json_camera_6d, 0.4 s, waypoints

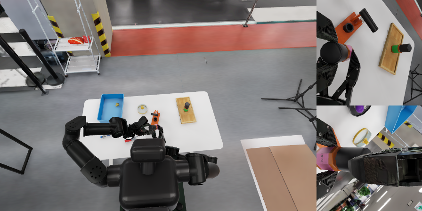R -19 173 1443, -21 -76 62, 70 -56 -45, 44. L -53 174 1383, 57 1 82, 56 72 -40, 42. Camera 1405, 1 -54 -84
{"right": {"position": [-0.019, 0.173, 1.443], "rotation": [-0.687, -0.335, -0.645, 0.696, -0.558, -0.452], "gripper": 0.044}, "left": {"position": [-0.053, 0.174, 1.383], "rotation": [0.595, -0.691, -0.411, 0.564, 0.723, -0.399], "gripper": 0.042}}

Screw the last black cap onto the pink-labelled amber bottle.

{"right": {"position": [-0.020, 0.173, 1.441], "rotation": [-0.682, -0.332, -0.652, 0.700, -0.555, -0.449], "gripper": 0.000}, "left": {"position": [-0.055, 0.173, 1.386], "rotation": [0.823, 0.004, -0.569, -0.009, 1.000, -0.005], "gripper": 0.000}}
